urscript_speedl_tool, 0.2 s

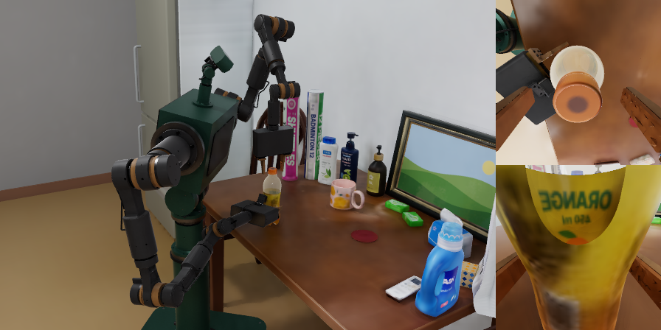R 82 799 1758, 56 11 82, 83 1 -56, 72. L 88 660 1766, 0 100 0, 91 0 41, 65. Base. Head 25 50. Camera 870, 0 34 94, 100 0 0

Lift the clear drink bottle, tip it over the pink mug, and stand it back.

speedl(in_tool([0.008, -0.003, 0.020, 0.00, 0.00, 0.00]), a=5) # right
rq_move(0) # right
speedl(in_tool([0.004, 0.001, 0.013, 0.00, 0.00, 0.00]), a=5) # left
rq_move(28) # left
set_base([0.000, 0.000, 0.00])
set_head([0.00, 0.00])
